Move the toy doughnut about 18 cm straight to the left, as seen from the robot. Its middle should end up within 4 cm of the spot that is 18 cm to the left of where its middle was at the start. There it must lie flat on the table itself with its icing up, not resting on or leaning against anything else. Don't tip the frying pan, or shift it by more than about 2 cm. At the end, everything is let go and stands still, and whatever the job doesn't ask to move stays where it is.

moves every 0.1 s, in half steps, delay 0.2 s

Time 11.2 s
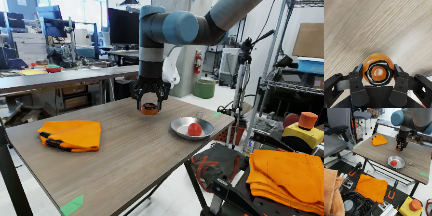C521 R496563397500600500600500508052

R500512498
R500512498
R500510498
R499510496
R499510496
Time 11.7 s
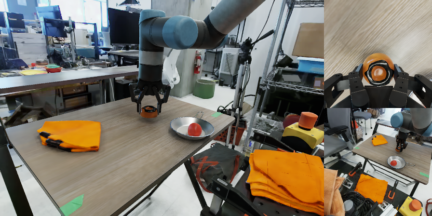C521 R496565397500600500600500508052

R499508496
R498508498
R497508496
R497508496
R498506498
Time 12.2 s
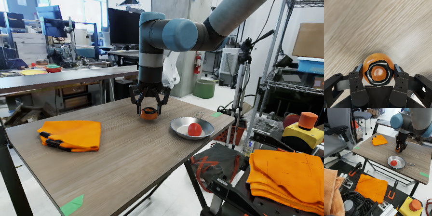C521 R496567397500600500600500508052

R498506498
R498508498
R498506498
R497506496
R497506496
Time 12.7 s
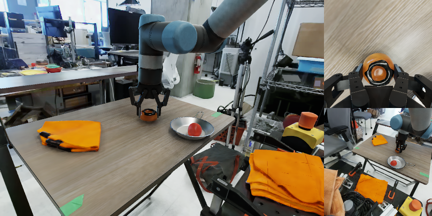C521 R496568397500600500600500508052

R499506496
R500504498
hold
hold
hold
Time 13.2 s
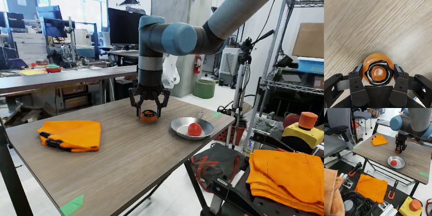C521 R496569397500600500600500508052

R498502498500500502533
R498502498500500502533
R500500498500500502533
R500494500500500500523
R500482500500500500512
R500470502
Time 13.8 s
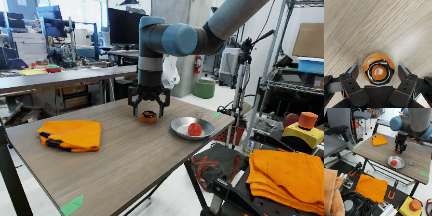C521 R495569396500600500600500508079

R498462502
R499460504
R499458504
R499456504
R497456505
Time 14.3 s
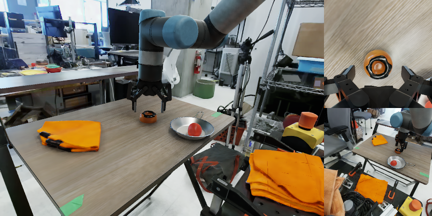C521 R496564396500600499600500508085

R497456505
R497466505
R497478505
R497488505
R499490504
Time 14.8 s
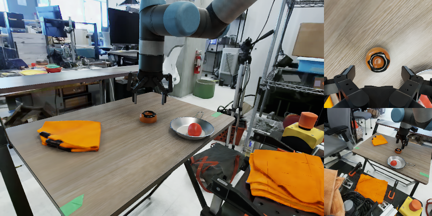C521 R496558396500600499600500508085

R499490504
R499492504
R498496502
hold
hold
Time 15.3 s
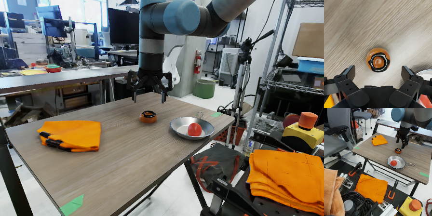C521 R496556396500600500600500508085

hold
hold
hold
hold
hold
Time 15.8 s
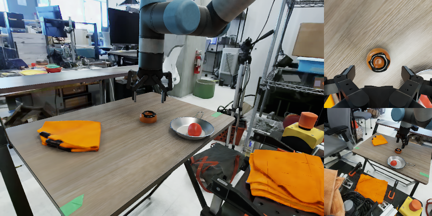C521 R495556396500600500600500508085

hold
hold
hold
hold
hold
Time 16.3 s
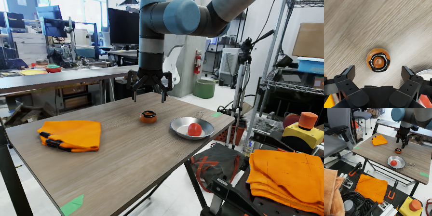C521 R495556396500600500600500508085

hold
hold
hold
hold
hold
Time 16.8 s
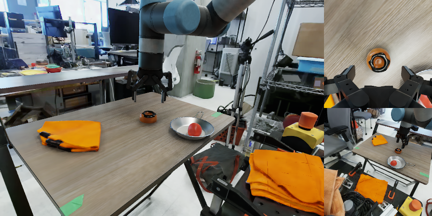C521 R495556396500600500600500508085

done
